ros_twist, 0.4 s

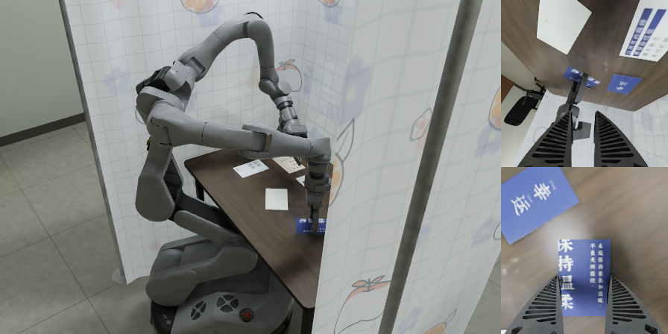R 536 -91 13, 2 0 -100, 8 -100 0, 86. L 487 96 181, 35 -78 -53, 81 53 -24, 39. Camera 433 -1490 1227, -9 82 -56, 99 10 0

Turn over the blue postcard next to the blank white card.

right_twist: {linear: {x: -0.001, y: -0.001, z: 0.028}, angular: {x: 0.00, y: 0.00, z: 0.00}}
right_gripper: {position: 0.084}
left_twist: {linear: {x: 0.000, y: 0.000, z: 0.000}, angular: {x: 0.00, y: 0.00, z: 0.00}}
left_gripper: {position: 0.039}
